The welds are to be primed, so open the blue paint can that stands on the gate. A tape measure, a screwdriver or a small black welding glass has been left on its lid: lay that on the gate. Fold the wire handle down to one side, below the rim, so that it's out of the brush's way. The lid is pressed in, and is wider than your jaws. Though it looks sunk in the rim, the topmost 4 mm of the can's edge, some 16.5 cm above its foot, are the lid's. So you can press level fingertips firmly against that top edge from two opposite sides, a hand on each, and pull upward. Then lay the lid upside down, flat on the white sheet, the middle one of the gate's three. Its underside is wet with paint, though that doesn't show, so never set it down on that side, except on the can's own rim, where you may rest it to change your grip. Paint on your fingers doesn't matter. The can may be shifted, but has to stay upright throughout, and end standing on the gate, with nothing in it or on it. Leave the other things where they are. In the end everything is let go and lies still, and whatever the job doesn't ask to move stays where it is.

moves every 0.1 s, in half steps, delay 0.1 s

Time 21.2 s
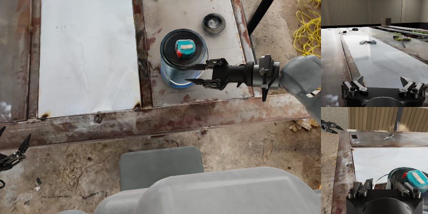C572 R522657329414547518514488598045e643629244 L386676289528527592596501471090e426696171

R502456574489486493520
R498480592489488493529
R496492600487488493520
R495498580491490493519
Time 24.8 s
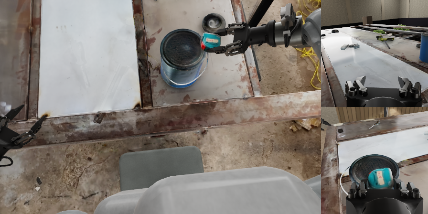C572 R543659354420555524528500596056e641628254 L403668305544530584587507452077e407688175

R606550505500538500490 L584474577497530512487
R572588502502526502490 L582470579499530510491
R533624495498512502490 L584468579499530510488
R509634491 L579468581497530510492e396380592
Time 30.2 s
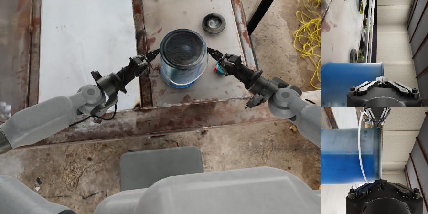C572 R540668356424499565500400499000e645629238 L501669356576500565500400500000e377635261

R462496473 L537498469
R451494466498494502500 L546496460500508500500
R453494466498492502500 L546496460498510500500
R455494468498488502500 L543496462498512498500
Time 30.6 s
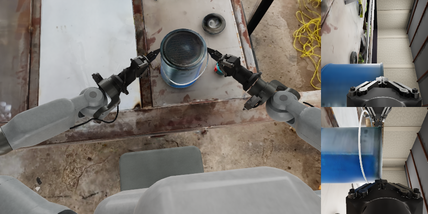C572 R540668356427500568499400498000e645629237 L501669356573500568501400499000e377635261

R455494468498486504500 L543496462498514498500
R453494468498486504500 L543496462498514498500
R455494468498488504500 L543496462498514498500
R455494468498488504500 L543496462498514498500
R455494468498486502500 L543496462498514498500
R455494468498486502500 L543496462498514498500
R455494468498488502500 L543496462498514498500
R455494468500488504500 L543496462498514498500
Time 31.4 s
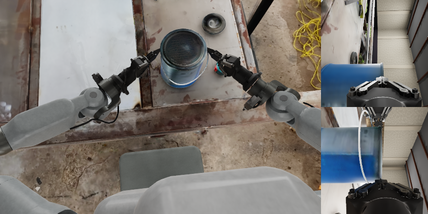C572 R540668356427500569499400499000e645629237 L501669356573500568501400500000e377635261

R455494468500488504500 L543496462498514498500
R453494468498486502500 L543496462500514498500
R454494470498486502500 L543496462500514498500
R454494470498488502500 L543496462498514498500
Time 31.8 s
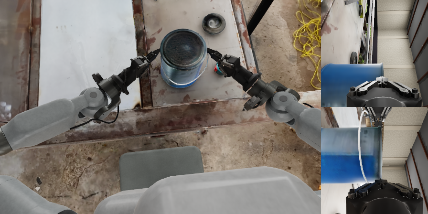C572 R540668355427500569499400499000e645629237 L501669356573500568501400500000e377635261

R454494470500488502500 L543496462498514498500
R454494470500488504500 L543496462498514498500
R453492468498486504500 L543496462498514498500
R449490468498486502500 L546494460498514498500
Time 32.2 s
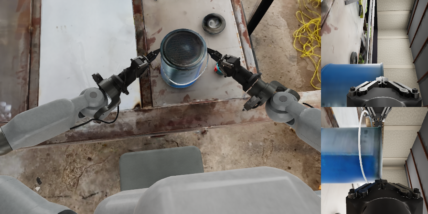C572 R540668355427500569499400499000e645629237 L501669356573500568501400500000e377635261

R447488467498486502500 L548494460498514498500
R445486465500486502500 L548492460500514498500
R445482465500486504500 L550488460500514498500
R445478465500486504500 L550484460500514498500
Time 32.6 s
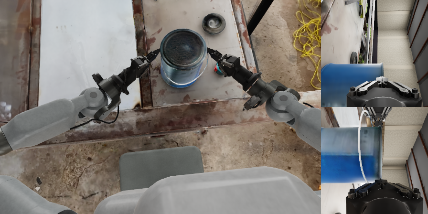C572 R540668356428501569498400499000e645628237 L501669356573501569501400500000e377635260

R445474465500486504500 L550478460500514498500
R445470465500486504500 L550474458500514498500e504508504
R445466465502486504500 L550470458500516496500e502510502
R443462465501484506500 L550466458502516494500
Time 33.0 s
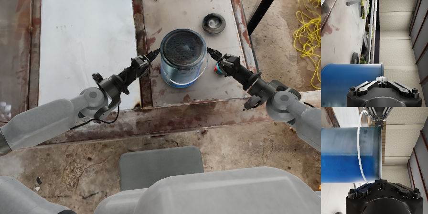C572 R540667356428503569497400501000e645628236 L501669357572503569503400502000e377635260

R445460465501484506500 L550462458502516494500
R445458463503484506500 L556462455502516494500e505500508
R462468475504490504500 L573456446502520494500e509500515
R492486497 L552466460502516496500
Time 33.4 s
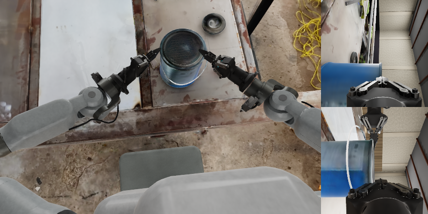C572 R532662351423500564500400500000e645628236 L505665354575501567501400501000e376636259

R490488499 L511492493
R494492499
R492496499 L506498501
R488496499 L508498501
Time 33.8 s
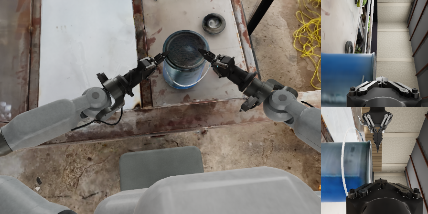C572 R532661351423500564500400499000e645629236 L509663351577500563500400501000e377636261

R484496499 L510498501
R488498497 L506498501
R492498497e501498494
R496498500
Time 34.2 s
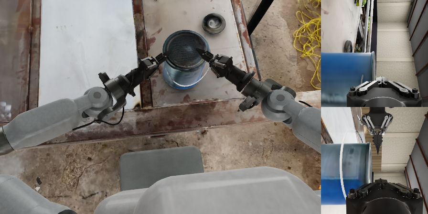C572 R530661351423500564500400499000e645629237 L510662351578500563500400500000e378636262

R496496500e501498492
R496498500e501498490
Re501498490
Re501498490
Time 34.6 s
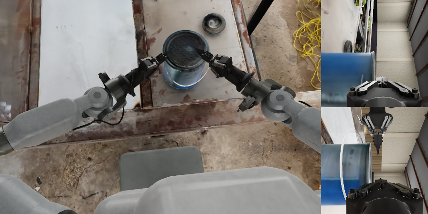C572 R530661351423500564500400499000e645629238 L510662351578500563500400500000e378636262

Re501498490
Re501498490
Re501498490
Re501498488
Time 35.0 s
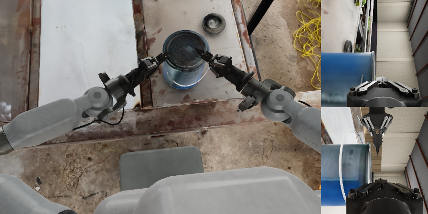C572 R530661351423500564500400499000e645629238 L510662351578500563500400500000e378636262

Re501498488
Re501498488
Re501496488
Re501496488
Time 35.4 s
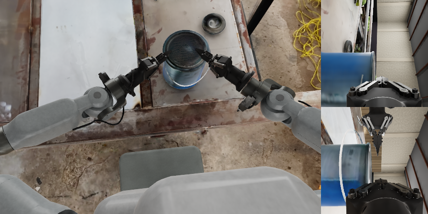C572 R529661351423499564500400499000e645629238 L510662351578500563500400500000e378636262

Re501496488
Re501496488
Re501496488
Re501496488
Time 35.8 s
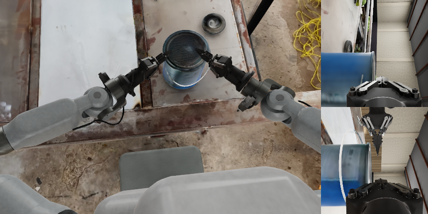C572 R529661351423500564500400499000e645629238 L510662351578500563500400500000e378636262

Re501496488
Re501496488
Re501496490
Re501496490
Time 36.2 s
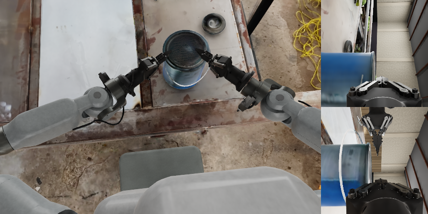C572 R529661351423499564500400499000e645629238 L510662351578500563500400500000e378636262

Re501496490
R514500503 L494500505
R525500508 L487500509
R551500518 L470500518
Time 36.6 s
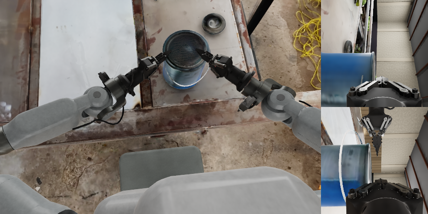C572 R531661351422500563500400500000e645629236 L509662352578500563500400500000e377635261

R562498521 L460500525
R564512523 L462514527
R554526521 L472528520
R531538513 L485534507
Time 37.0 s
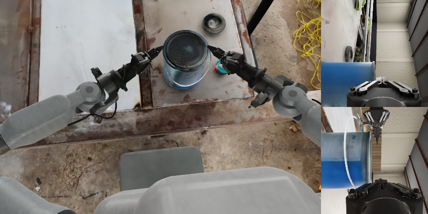C572 R542662354423499563501400499000e645630234 L503664356578500563500400500000e376635259

R512540505 L494532501
R498526500 L502518498
R498512500 L502510496
L500504496
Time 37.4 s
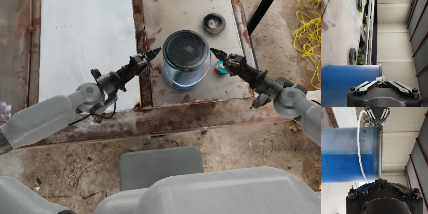C572 R543667355423500564500400500000e645629235 L502668357577500563500400500000e377637260

L500504496
L500504496
L500504496
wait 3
R498500498 L506500497
R494502496 L511500493
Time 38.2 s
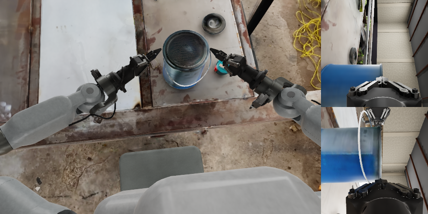C572 R543668355423500564500400499000e645629235 L502668356577500563500400500000e377637260

R491500493 L513500493
R489500491 L511500493
R487502491 L511502493
R487504489 L511502491
